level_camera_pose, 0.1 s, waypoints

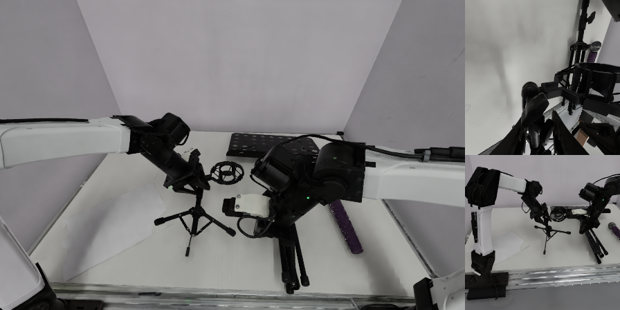R 68 436 229, -39 92 3, -11 -1 -99, 0. L -83 453 371, 56 83 0, 83 -56 -2, 36. Camera 591, 1 66 75, 100 -2 0
R517609307461592503489499401000 L479613343556583500583444498036

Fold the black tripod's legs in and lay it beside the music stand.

R517609308460592504488499401000 L480610342559581498581441500000
